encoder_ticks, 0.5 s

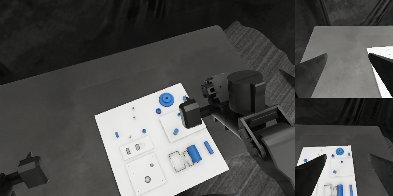R joints -1 70 73 -45 0 -1, 349 -257 282, 75 -2 -66, -1 -100 1, 86. L joints 0 70 73 -44 1 1, 353 248 281, 75 -1 -66, -2 -100 0, 86. Camera 169 -34 789, 40 -14 -90, -36 -93 -1
2035,2842,2878,1538,2047,2039,86,2047,2846,2876,1548,2055,2057,86

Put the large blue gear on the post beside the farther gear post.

2054,2940,2858,1605,2054,2045,47,2047,2846,2876,1548,2055,2057,86
